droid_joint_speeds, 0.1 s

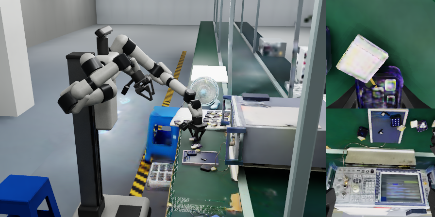R joints 51 82 115 -139 23 -67 -91, 274 -244 338, 56 0 -83, -2 100 -1, 89. L joints -47 10 -61 -66 -41 -6 -74, 494 -15 21, -1 0 -100, -62 78 1, 39. Camera 480 -1756 828, -9 93 -34, 100 10 0

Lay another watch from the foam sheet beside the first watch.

[0.00, 0.00, 0.00, 0.00, 0.00, 0.00, 0.00, 0.01, 0.03, 0.01, 0.00, 0.03, -0.03, -0.04, 0.06, 0.70]
